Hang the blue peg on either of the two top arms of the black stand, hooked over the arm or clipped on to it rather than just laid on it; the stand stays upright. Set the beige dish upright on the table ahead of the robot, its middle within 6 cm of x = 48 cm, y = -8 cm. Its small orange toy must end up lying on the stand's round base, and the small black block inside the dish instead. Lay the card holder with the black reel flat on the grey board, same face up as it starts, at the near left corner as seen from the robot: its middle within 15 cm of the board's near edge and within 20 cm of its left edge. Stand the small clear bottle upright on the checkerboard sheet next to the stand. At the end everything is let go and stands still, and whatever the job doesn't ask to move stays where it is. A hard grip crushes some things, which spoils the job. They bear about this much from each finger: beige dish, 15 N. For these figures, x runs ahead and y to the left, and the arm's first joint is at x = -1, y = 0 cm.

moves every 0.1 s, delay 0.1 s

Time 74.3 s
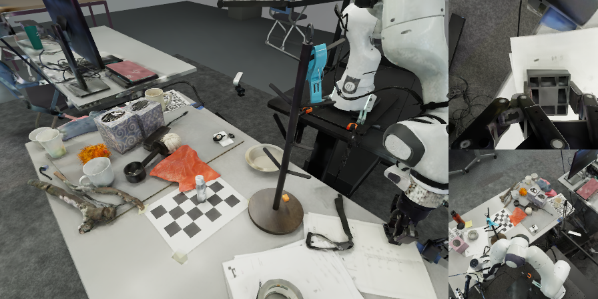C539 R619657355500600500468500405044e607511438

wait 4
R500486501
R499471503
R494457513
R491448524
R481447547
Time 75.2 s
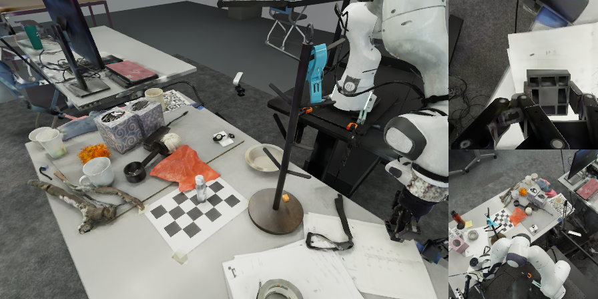C539 R618649355500600497467498406044e607505443

R474449566503498500490
R468452581503498500490
R467454587503497500490
R466457586502497500490
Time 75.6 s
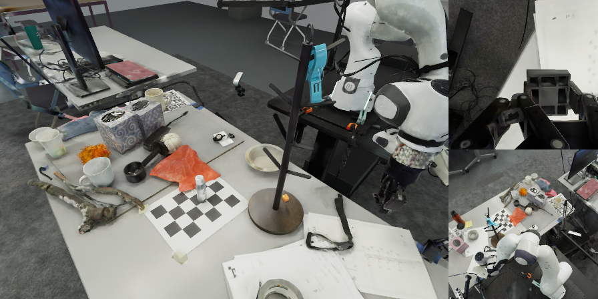C539 R610638370501600499466499406044e606492455

R465460583e536450564
R461466577e539458556
R457472572500497502490
R452480565499497502490
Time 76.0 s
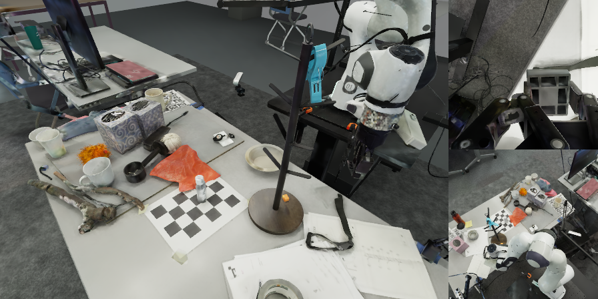C539 R596627396502600501466501406044e612479473

R448488560499497502490
R442499553499497501490
R439507546
R433517539
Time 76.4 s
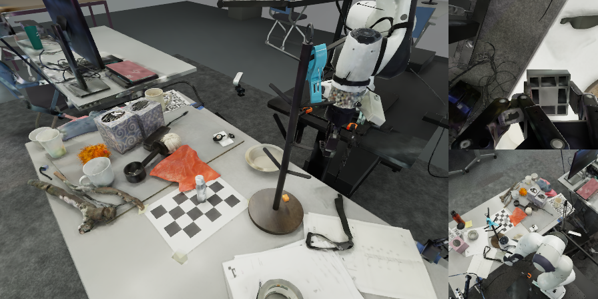C539 R578626415500600501466501406044e615475482

R428524534499497499490
R426532529499497499490
R423538525499497498490
R433541517499496497490
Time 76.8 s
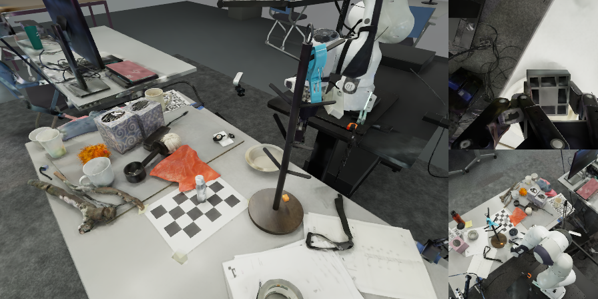C539 R560630428498600501466500406044e608477485

R442543510499496497490
R458542502499496498490
R469541497499496498490e458533488
R479541494499496499490
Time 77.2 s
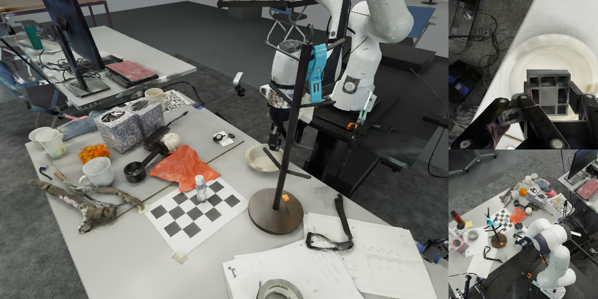C539 R545640435499600501466500406044e594484485

R484541493500496499490
R488539491500496500490
R489538491500497500490
R490529492
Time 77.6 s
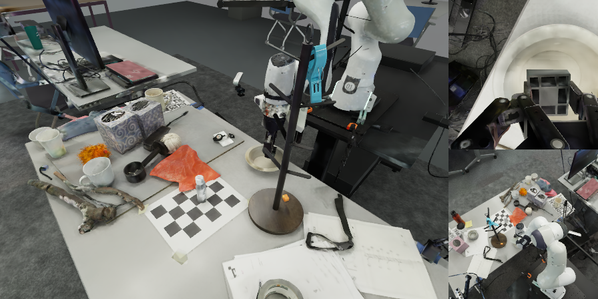C539 R542651435500600500467500406044e586491482

R491520493
R492512493
R492508493
R492506493
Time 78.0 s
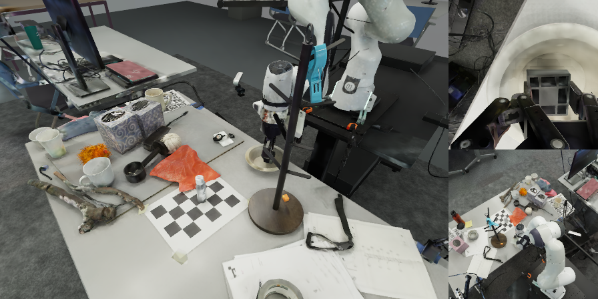C539 R542654435500600499467500406044e583494480

R493507494
R494507495
R497506497
R498504499
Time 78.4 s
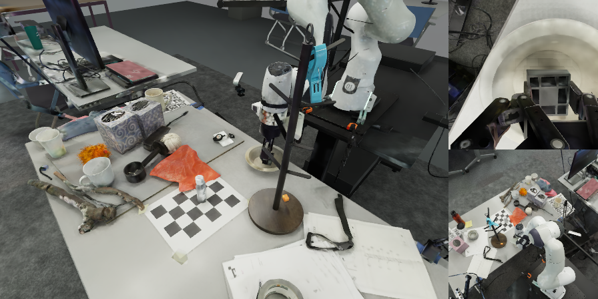C539 R540655433500600499468499405044e583495479

hold
hold
R501498502
R501498502
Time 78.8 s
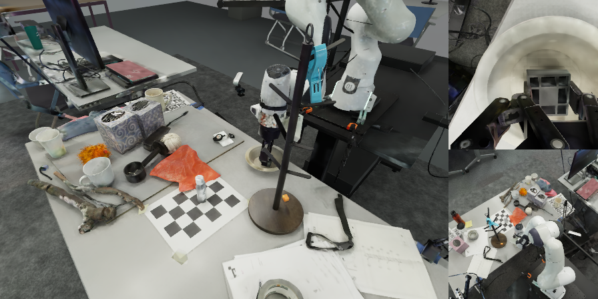C539 R540656433500600500468499405044e582497479

R502498502
R502498502
R502498502
R501498502
R501498501
R501498501
R501497501
R501497500
R501497500
R501498500
R501499500
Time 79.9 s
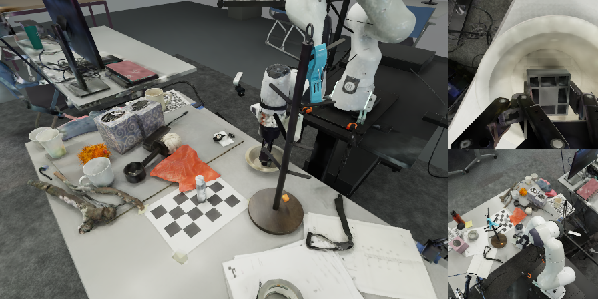C539 R540656433500600500468500405044e582496479

R502499500
R502500500
R502499500500500499515
R502499500500500500515
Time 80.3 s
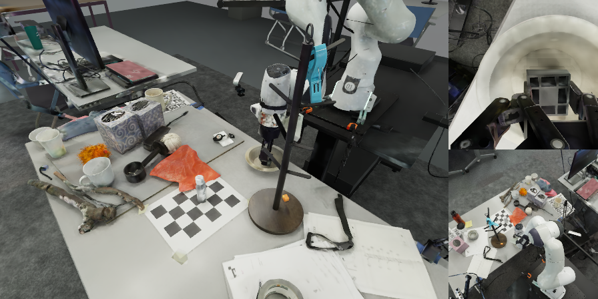C539 R540656433500600500468500405044e582496479

R501499499500500500515
R501500499500500500509
R500484499
R500467500
